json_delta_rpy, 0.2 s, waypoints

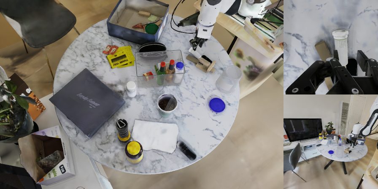R 407 -36 69, -1 0 -100, -98 17 1, 40. Camera 1200 360 1094, -30 -33 -89, -74 67 0

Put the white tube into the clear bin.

{"arm": {"position": {"x": 3.2, "y": 1.1, "z": -11.1}, "rotation": {"roll": 0.3, "pitch": -0.4, "yaw": 5.2}}}
